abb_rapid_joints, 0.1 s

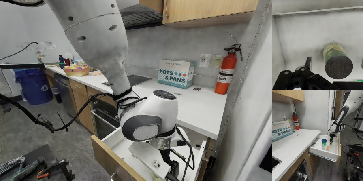R joints -24 28 -4 -134 7 162 -30, 446 -247 -118, 0 0 -100, 8 100 0, 88. Camera 164 -373 355, 71 60 -37, 64 -77 -1
MoveAbsJ [-23.8,27.8,-4.2,-133.7,7.1,161.9,-29.6], vmax, fine, tool0;
g_MoveTo 87.8;

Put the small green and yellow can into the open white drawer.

MoveAbsJ [-22.3,22.2,-5.9,-135.1,6.1,157.7,-28.6], vmax, fine, tool0;
g_MoveTo 87.6;
